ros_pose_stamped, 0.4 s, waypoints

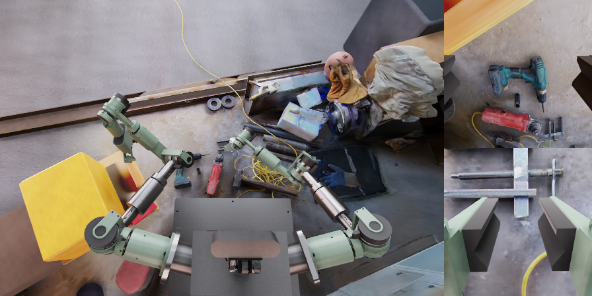R 553 -12 79, 31 4 -95, 15 -99 1, 29. L 405 465 409, 0 3 -100, 100 2 0, 75. Camera 2 56 1491, 36 0 -93, 1 -100 1
right_pose: {position: {x: 0.5526, y: -0.0118, z: 0.0786}, orientation: {x: -0.984, y: -0.076, z: -0.160, w: 0.009}}
right_gripper: {position: 0.0290}
left_pose: {position: {x: 0.4049, y: 0.4649, z: 0.4089}, orientation: {x: -0.701, y: -0.713, z: -0.010, w: 0.008}}
left_gripper: {position: 0.0754}

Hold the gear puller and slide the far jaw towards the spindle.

right_pose: {position: {x: 0.5512, y: -0.0147, z: 0.0349}, orientation: {x: -0.984, y: -0.078, z: -0.162, w: 0.004}}
right_gripper: {position: 0.0299}
left_pose: {position: {x: 0.4048, y: 0.4650, z: 0.4089}, orientation: {x: -0.701, y: -0.713, z: -0.010, w: 0.008}}
